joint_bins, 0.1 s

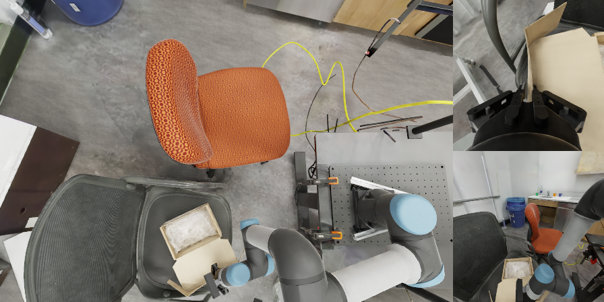R joints -170 -22 100 -192 -75 -10, 622 306 571, 35 32 -88, 41 -90 -16, 12. Camera 557 -74 1868, 0 -15 -99, -100 2 0

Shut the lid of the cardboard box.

126 128 128 129 132 128 57
